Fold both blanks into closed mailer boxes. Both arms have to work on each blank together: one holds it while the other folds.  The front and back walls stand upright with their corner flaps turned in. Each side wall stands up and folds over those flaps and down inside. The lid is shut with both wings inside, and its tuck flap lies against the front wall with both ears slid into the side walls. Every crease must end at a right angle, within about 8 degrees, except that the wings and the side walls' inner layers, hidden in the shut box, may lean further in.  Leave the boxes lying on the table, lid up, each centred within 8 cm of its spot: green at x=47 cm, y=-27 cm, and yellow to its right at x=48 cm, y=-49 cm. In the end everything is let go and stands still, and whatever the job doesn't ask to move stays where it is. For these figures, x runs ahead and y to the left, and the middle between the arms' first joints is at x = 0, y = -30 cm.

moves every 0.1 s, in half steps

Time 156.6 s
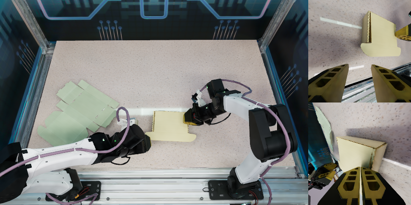C560 R532726358429571499571571499000 L488721335540582542590457497049

R501512504 L504514516457534466494
R503512503 L513510498470532473494
R504514501 L518508496473534473494
R503514500 L523502497476532471494
R503512500 L517500511476526471494
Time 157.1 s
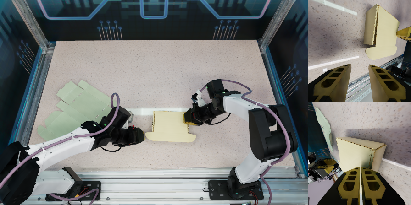C560 R532726358430571500571570499000 L484724340554582518583445501036

R503508500 L521492510484520476494
R501506501 L527484507490522476494
R500504500 L524482507490520476494
R501504499 L516490513488516477494
R500504497 L513494513486516480494
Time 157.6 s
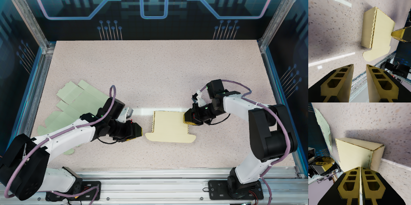C560 R533727358430571501571570498000 L485724343563577509578437502025

R500504497 L511494508486516480494
R500504497 L511492506487516482494
L511494497489514486494
L511498489491512489494
L510500487491510492494
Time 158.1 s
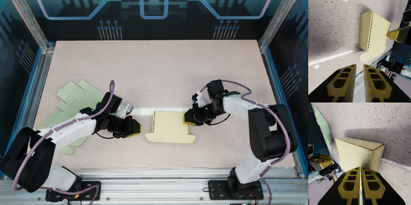C560 R533727358430571500571570498000 L485723346567574504574433501014

L508502489493508493494
L507502490493508493495
L506502494494506494495
L504500496496504496495
L504498499499502499495
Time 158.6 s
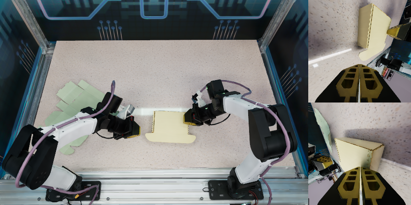C560 R533727358430571500571570498000 L486723345569572499572431501000

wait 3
L499502499500498500507
hold
L507502501500506503500
L514502503500510503500
L518502504501512504500
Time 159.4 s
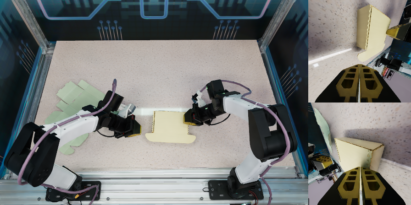C560 R533727358430571500571570498000 L487723346569572498572431500000

L518504501501510504500
L518508493501508504500
L517512491500506506500
L517514494
L513510498
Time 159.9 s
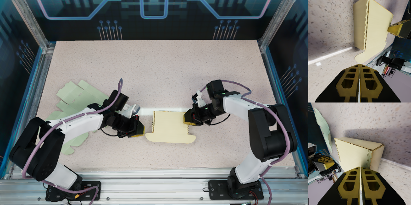C560 R533727358430571500571570498000 L490724345568573494573432497000

L509506503
L506502508506496503500
L506502508506496503500
L506502508506496503500
L504500510
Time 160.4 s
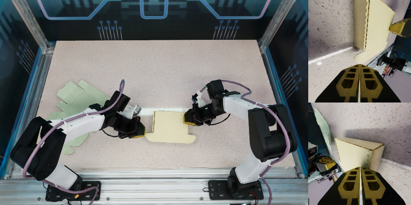C560 R533727358430571500571570498000 L491725344567574493574433497000

L502500510
L501500507
L501498504
hold
hold
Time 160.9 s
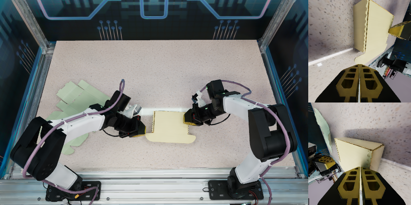C560 R533727358430571500571570498000 L491725346567574496574433497000

hold
L504508496
L508516494
L510530496
L506546494
L497544492494498503500
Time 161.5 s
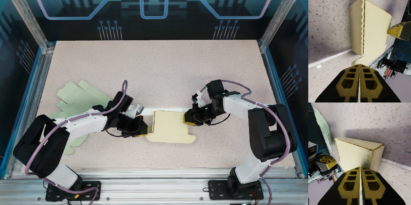C560 R533727358430571500571570498000 L494726346568573497573432495000

L496544490494498503500
L498538490
L498534490
L500534486
L501530487
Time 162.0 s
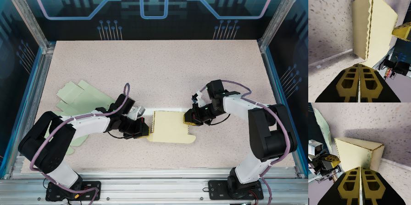C560 R533727358430571500571570498000 L495730347568573497573432495000

L501528487
L501528487494498503500
L501526487496498504500
L503524486496500504500
L503522486494500506500
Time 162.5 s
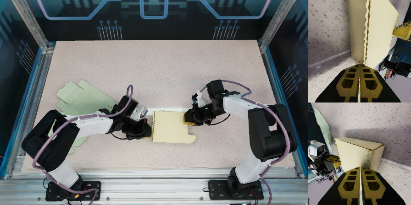C560 R533727358430571500571570498000 L498732346568573497573432495000

L498520487493498504500
L497518489494500503500
L497514492
L497514492
L497512492
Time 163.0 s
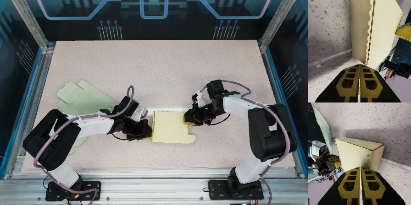C560 R533727358430571500571570498000 L498733346567574497574433496000

L497512492
L497510492
L497510492
L497508492
L497506492
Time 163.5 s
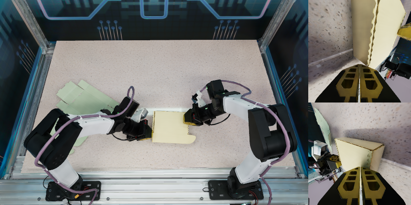C560 R533727358430571500571570498000 L498734345567574496574433497000

L497504494
L497500497
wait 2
L483496497
L470492496
L470492496
L469464492
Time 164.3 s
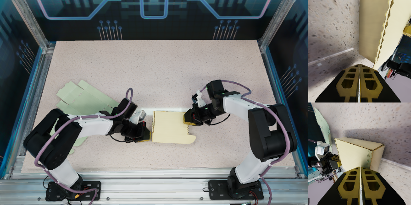C560 R533727358430571500571570498000 L495735344566575495575434497000

L470438488
L477440486
L480460489
L486484492
L487492496
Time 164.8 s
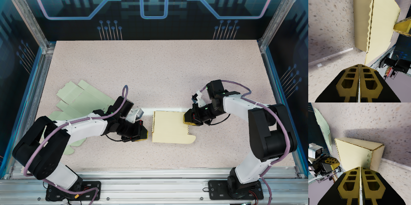C560 R533727358430571500571570498000 L493729343567574496574433496000

L490488499
L492488500
L493486501
L499486501
L501486504
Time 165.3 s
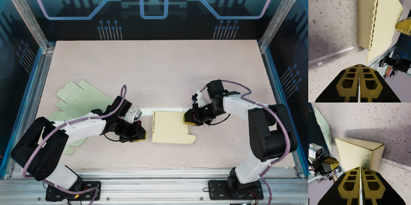C560 R533727358430571500571570498000 L491729342566575494575434497000

L504490504
L503494506
L504494507
L504494507
L503496506
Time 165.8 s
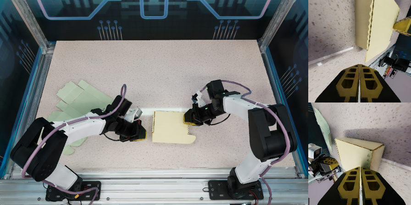C560 R533727358430571500571570498000 L492728342567574494574433497000

hold
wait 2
L497498489513494507514
L493496479526490517508
L487496470536484524509
L483508466538480529500
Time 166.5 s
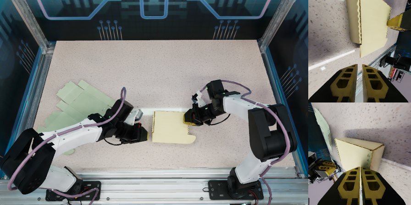C560 R533727358430571500571570498000 L492723338564576504576436488011

L476518476539474535511
L470522485540470536507
L476524493543468536511
L477530497543464536507
L483538503544462538511
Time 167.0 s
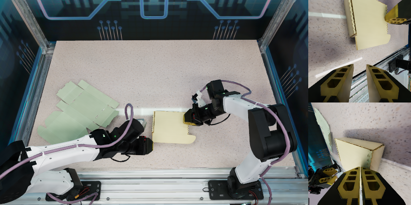C560 R533727358430571500571570498000 L494721331552581527585452479028

L489540509547462538507
L493540516548462536511
L502528521551462533507
L512510531557464528511
L513504535560464525508
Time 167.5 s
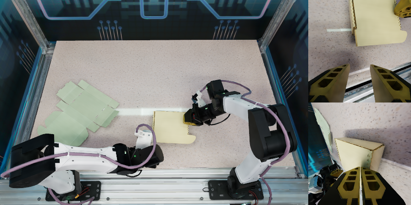C560 R533727358430571500571570498000 L498728328531581550595476481046

L505510538558466526511
L498514540560468528507
L498514537560470528511
L499512535561472529508
L493508538548478522500
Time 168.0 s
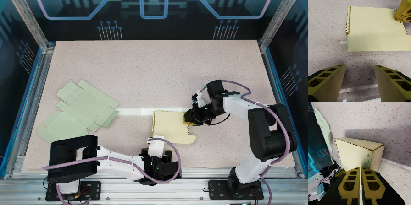C560 R533727358430571500571570498000 L504733331512568572599493489062

L482506541538484515500
L472502540528490511500
L475502534524492510500
L476506536521492510500
L476508533520494511500
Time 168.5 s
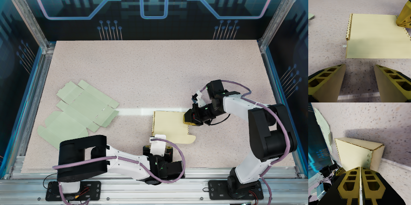C560 R533727358430571500571570498000 L504733335509564577600496492062

L478510534518496510500
L478508534517496511500
L475510531517496511500
L472512523516496513500
L473514516516496513500
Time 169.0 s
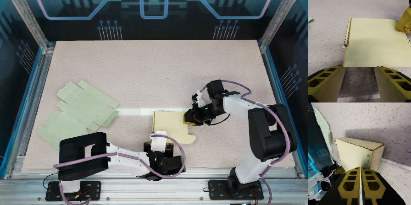C560 R533727358430571500571570498000 L505732338509563577600495492062

L470514513516496513500
L470514513514494511500
L470514513514494511500
L469516512514494511500
L472512512514494511500
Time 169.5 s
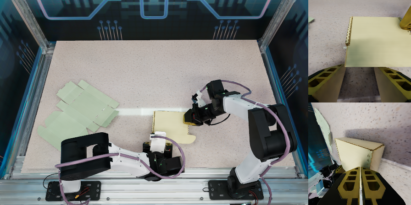C560 R533727358430571500571570498000 L503734339507562578600499492062

L480502512513496507500
L492492509510496501500
L497492506506498500500
L500494503
hold
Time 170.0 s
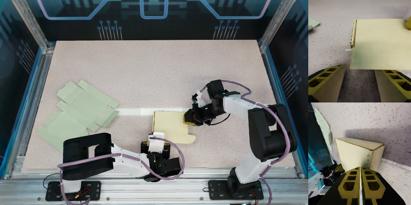C560 R533727358430571500571570498000 L502734340504558582600501494062

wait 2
L503494497
L503488494499498499500
L503480494
L506474494
L508464497
L511458500
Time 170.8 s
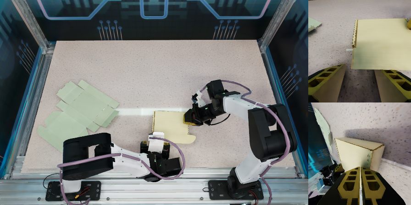C560 R533727358430571500571570498000 L501734340503558581600503495062

L510450504
L511446508
L509446514
L509450517
L507456515
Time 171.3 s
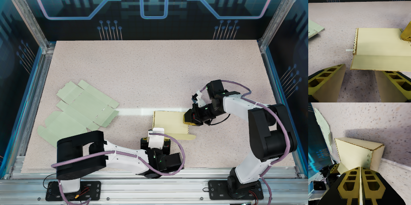C560 R533727358430571500571570498000 L501729342503557582600500496062

L509462514
L511466511
L511468508
L513470504
L513472501
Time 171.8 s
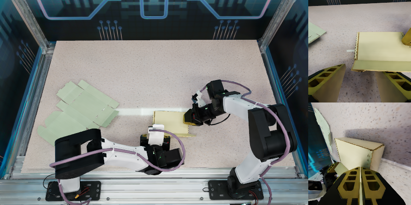C560 R533727358430571500571570498000 L501727345502557582600502496062

L513472498499504496500
L513474498497504494500
L513478484497504494500
L512482473497502494500
L511488466497502494500
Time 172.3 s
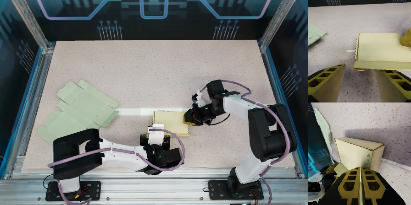C560 R533727358430571500571570498000 L501725344502557582600502496062

L510494462
L508496463
L505496469
L504498473
L504498473
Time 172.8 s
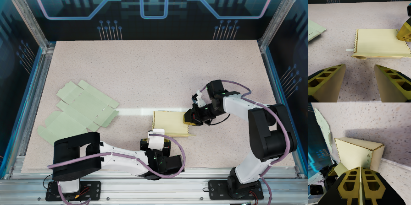C560 R533727358430571500571570498000 L501726339503558581600501495062

L504498473
L504498476
L504498482
L504498487
L503498489
